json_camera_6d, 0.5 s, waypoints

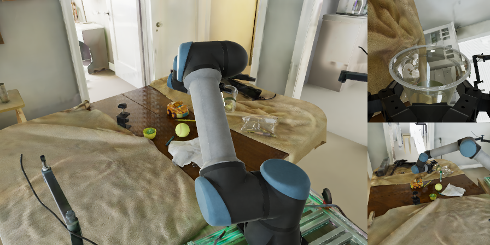R 211 -111 1262, 93 32 -15, 12 -67 -73, 79. Camera 652, 0 -87 -49
{"arm": {"position": [0.211, -0.111, 1.262], "rotation": [0.337, -0.669, 0.662, 0.115, -0.668, -0.735], "gripper": 0.079}}

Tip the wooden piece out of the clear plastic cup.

{"arm": {"position": [0.221, -0.070, 1.268], "rotation": [0.244, -0.271, 0.931, 0.256, -0.908, -0.332], "gripper": 0.080}}
